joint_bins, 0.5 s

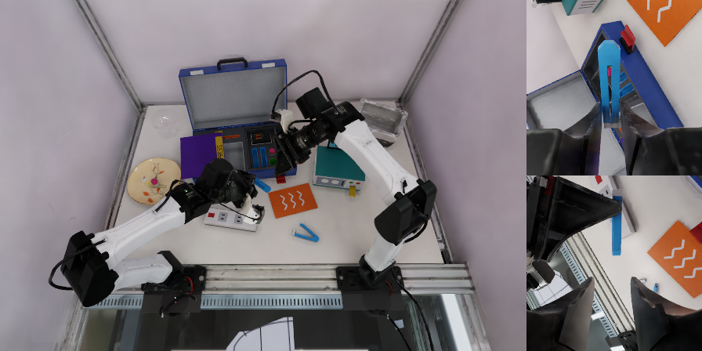R joints 31 98 103 -68 -37 -5, 255 -35 257, -1 71 -71, 70 -50 -50, 35. L joints -45 66 46 -18 13 90, 254 54 184, 39 -71 -59, -43 42 -80, 16. Camera -179 -3 962, 50 3 -86, 0 -100 -3

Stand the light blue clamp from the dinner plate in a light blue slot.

128 128 128 128 127 129 103 128 128 127 129 128 128 0
